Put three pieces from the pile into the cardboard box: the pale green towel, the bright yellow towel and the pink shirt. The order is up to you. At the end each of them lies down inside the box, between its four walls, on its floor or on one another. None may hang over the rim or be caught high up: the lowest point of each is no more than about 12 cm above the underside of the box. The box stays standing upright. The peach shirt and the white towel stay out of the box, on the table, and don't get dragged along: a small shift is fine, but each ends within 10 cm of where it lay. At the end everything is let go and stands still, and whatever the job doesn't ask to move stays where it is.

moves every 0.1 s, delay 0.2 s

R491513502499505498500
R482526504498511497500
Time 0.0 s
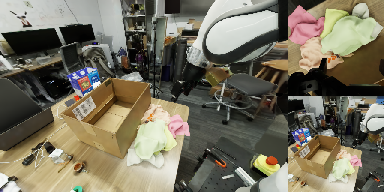C536 R536579351477597505424485437084e617484253

R467547508496519494491
R455563511495524492491
R448575513494528491487
R443580517494530490494
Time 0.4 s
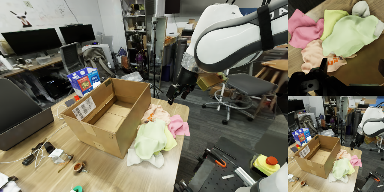C536 R531588351482598506415487449075e609482260

R444579521493531490490
R445577523494530490495
R451567523495527491493
R456558521496523493500
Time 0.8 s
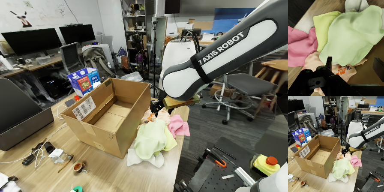C536 R516610352493600503403494476063e590480279

R469537517498515496500
R480520513499509498500
R489506509501505499500
R494498506502503500500
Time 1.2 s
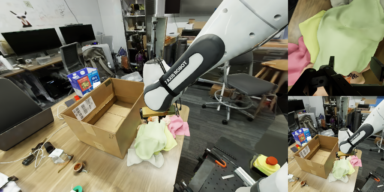C536 R506625356500600498400500494061e576485294

R497496504
R498496502
R499497501
R500498500
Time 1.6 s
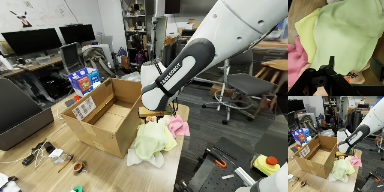C536 R505625357500600499400500496061e574486297

hold
hold
hold
hold
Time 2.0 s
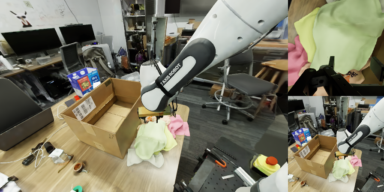C536 R505625357500600500400500497061e574486297

hold
hold
hold
hold
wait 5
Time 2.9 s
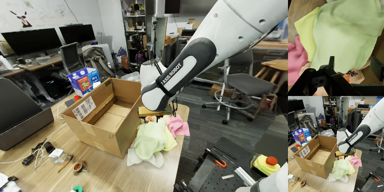C536 R505624357500600500400500497061e575486296

hold
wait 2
R499517501
R499534501
R499552500
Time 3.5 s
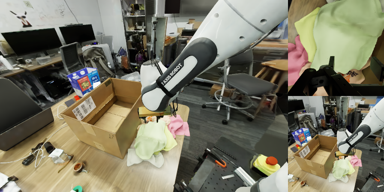C536 R505624357500600501400500497061e574486297

R499566501
R498565503
R498559505
R497547506
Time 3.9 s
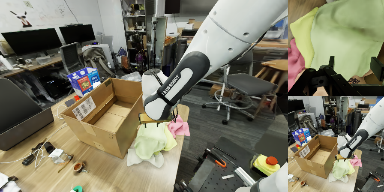C536 R506638356499600501400499495061e570490303

R495537507
R494526508
R494518508
R495513508500501498460
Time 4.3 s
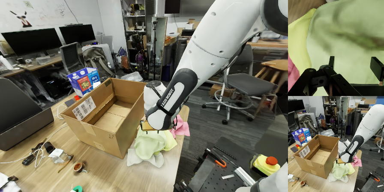C536 R506649355499600500400499496061e565495309

R496510508500501498460
R496509508500501498460
R497509507500501498460
R498509506500501498461
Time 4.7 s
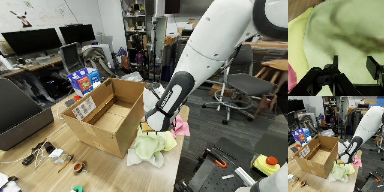C536 R506650356498600500400498496039e564496310

R498508505500500498471
R499506503500500498480
R500503502500500499484
R501501501500500499484
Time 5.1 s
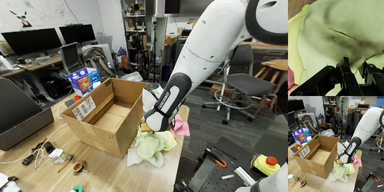C536 R505652357499600500400499496016e562498311

R501499500500500500484
R502498499
R502498499
R502498499
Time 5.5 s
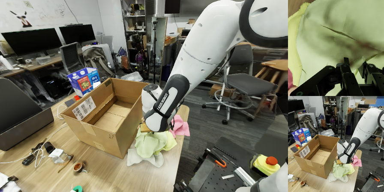C536 R505652358500600500400500496016e561498311

R502498499
R502498499
R502498499
R502498499
R502498499
R502498499
R502498499
R502498499
R501498499
R501498499
R501499499
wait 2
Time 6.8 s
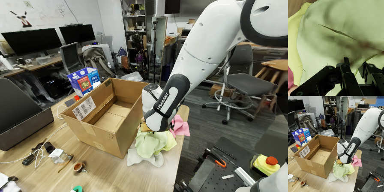C536 R505652358500600500400500496016e561498311

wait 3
R499495499
R500489499
R501477498
R503467498
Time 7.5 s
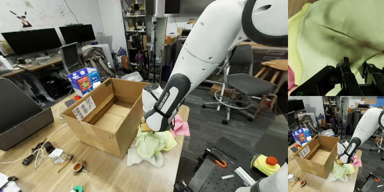C536 R505651358500600500400500496016e563497310

R505449497
R507435495
R508423493
R509416492
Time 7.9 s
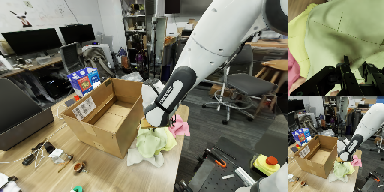C536 R506641358501600501400501497016e568492304

R508423491
R507432491
R504457492
R501479493
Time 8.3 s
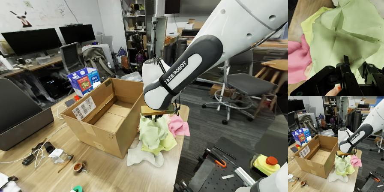C536 R509617357501600501400502497016e578484293

R498495495
R496502496
R494503498
R493501499
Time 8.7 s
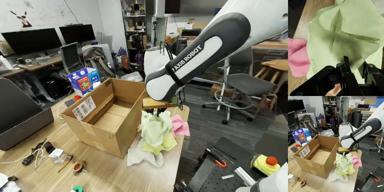C536 R511612356502600502400502497016e583481287

R493501500
R494501501
R495501502
R496501503
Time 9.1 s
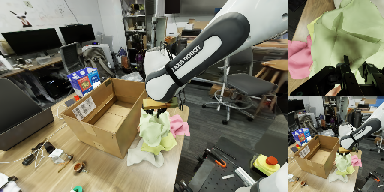C536 R510612355500600500400500496016e583481287

R496501504
R496501504
R497501503
R498501502
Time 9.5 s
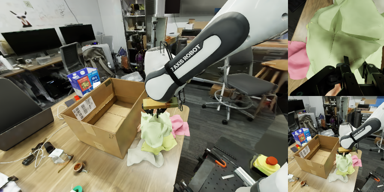C536 R510612355500600500400500496016e583481287

hold
hold
hold
hold
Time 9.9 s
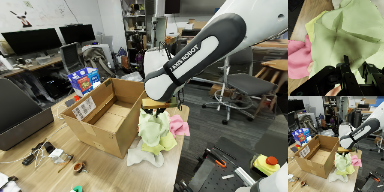C536 R509612356500600500400500496016e582482287

hold
hold
hold
hold
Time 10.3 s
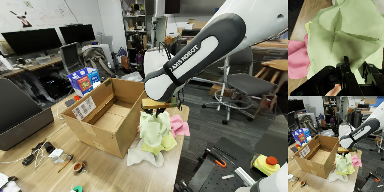C536 R509612356500600500400500496016e582482287

hold
hold
hold
hold
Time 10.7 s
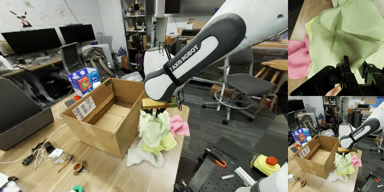C536 R509612356500600500400500496016e582482287

hold
hold
hold
hold
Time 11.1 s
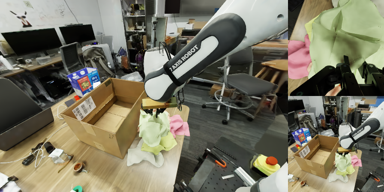C536 R509612356500600500400500496016e582482287

hold
hold
hold
R500481500
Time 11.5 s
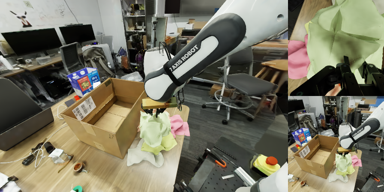C536 R509612356500600500400500496016e582482287

R500463500
R501437499
R503418497
R496407498
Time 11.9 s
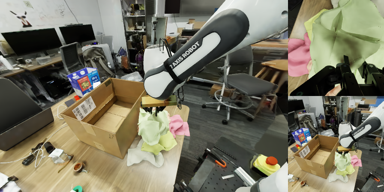C536 R508606357499600501400499496016e585481284

R490404499
R469418507
R451433514499499500490
R432459523499500501490
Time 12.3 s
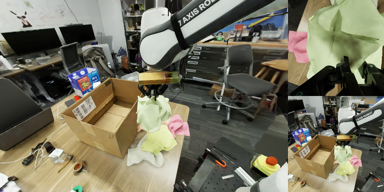C536 R506578359498600503400498496016e589479278

R420481530499501502490
R412499536499502502490
R409508540500503502490
R408513543501503501490
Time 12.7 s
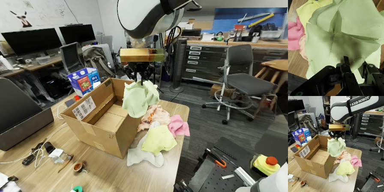C536 R486564365492600505401492493016e582482285

R408514544502503501490
R410526543503503502490
R414537541503503502490
R427557536502503500490
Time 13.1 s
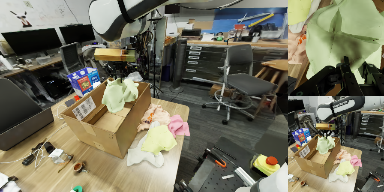C536 R460567375487599507401487493016e566491299

R438572532501503498490
R455586525500503496490
R469593519500503495490
R481596514500503495490
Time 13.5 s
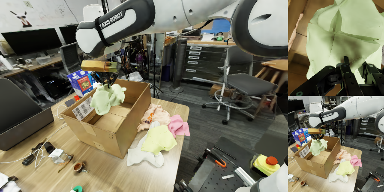C536 R443585382486599506401487493016e552505311

R489595510501503495490
R493594507501503494490
R495593505501503494490
R496591505501503494490
